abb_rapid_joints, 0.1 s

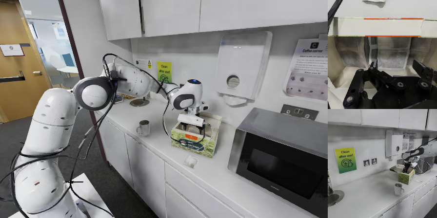R joints 0 29 -17 -90 18 124 -41, 704 -157 78, 15 6 -99, -28 96 1, 88. Camera 54 -540 587, 65 63 -42, 68 -73 -3
MoveAbsJ [-0.3,29.3,-17.0,-89.5,18.4,124.1,-40.8], vmax, fine, tool0;
g_MoveTo 87.6;

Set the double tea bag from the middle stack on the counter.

MoveAbsJ [-0.5,30.8,-16.6,-90.1,19.2,127.2,-41.5], vmax, fine, tool0;
g_MoveTo 87.4;
